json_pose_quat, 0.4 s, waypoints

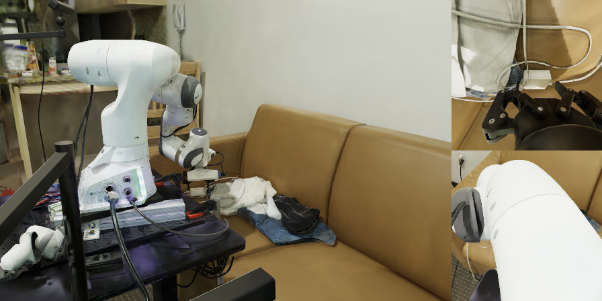R 489 536 56, 15 36 -92, -92 39 1, 89. Camera -272 -900 752, 51 80 -30, 84 -54 0
{"arm": {"position": [0.489, 0.536, 0.056], "rotation": [0.163, -0.541, 0.817, 0.111], "gripper": 0.089}}

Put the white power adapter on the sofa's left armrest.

{"arm": {"position": [0.489, 0.542, 0.044], "rotation": [0.155, -0.539, 0.821, 0.104]}}
